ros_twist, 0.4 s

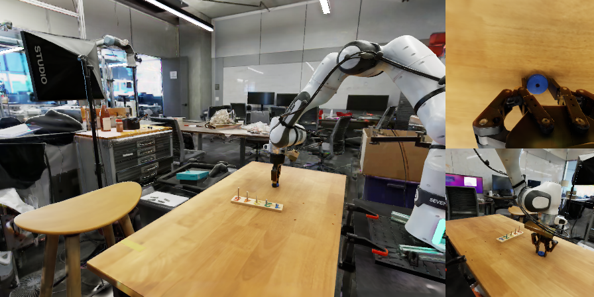R 565 -240 11, 0 0 -100, -13 99 0, 45. Camera 236 850 441, 50 -84 -22, -86 -51 1

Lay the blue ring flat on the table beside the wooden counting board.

twist: {linear: {x: -0.001, y: 0.001, z: 0.067}, angular: {x: 0.00, y: 0.00, z: 0.00}}
gripper: {position: 0.064}
